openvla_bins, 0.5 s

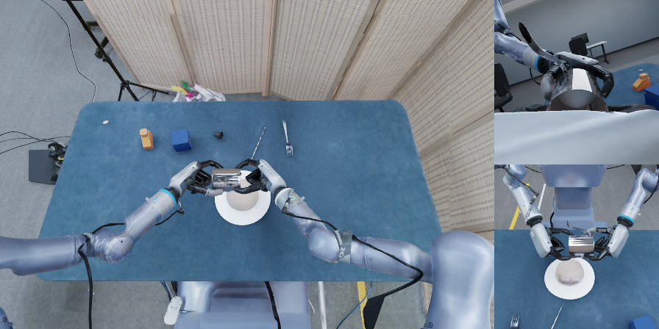R -28 44 686, -100 2 0, -1 -76 65, 65, tips -18 90 121, -31 143 133, -29 79 78, -42 81 65, -57 77 56. L -78 45 687, 100 -2 0, -1 -76 64, 68, tips 14 80 127, 30 138 145, 31 72 91, 42 74 73, 59 72 65. Camera 849, -1 -38 -93

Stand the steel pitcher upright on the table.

129 128 128 128 129 128 52 128 128 128 128 128 128 128 128 128 128 128 128 128 128 128 129 129 127 128 128 129 246 129 120 133 127 137 127 128 128 128 128 128 128 128 128 128
